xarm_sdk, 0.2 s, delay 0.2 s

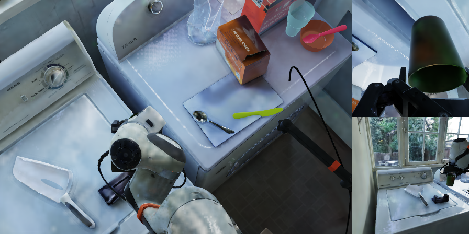R 578 -196 171, 37 -35 -86, 71 70 2, 73. Camera 216 -5 1295, 25 -24 -94, -68 -73 0
arm.set_servo_cartesian([577.9, -196.0, 170.8, 178.6, 30.7, 133.9])
arm.set_gripper_position(736)

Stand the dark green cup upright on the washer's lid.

arm.set_servo_cartesian([611.3, -128.5, 166.6, 177.7, 31.2, 143.8])
arm.set_gripper_position(331)
